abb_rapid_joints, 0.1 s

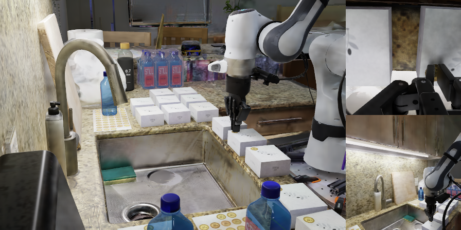R joints -14 -30 -15 -174 -13 145 -8, 265 -124 60, 0 0 -100, 14 99 0, 5. Camera 875 772 459, -39 -87 -32, -91 41 0
MoveAbsJ [-14.1,-29.5,-15.3,-174.1,-13.1,145.1,-7.7], vmax, fine, tool0;
g_MoveTo 4.8;

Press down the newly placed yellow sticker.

MoveAbsJ [-12.0,-33.6,-13.1,-172.7,-11.4,139.2,-4.4], vmax, fine, tool0;
g_MoveTo 5.0;
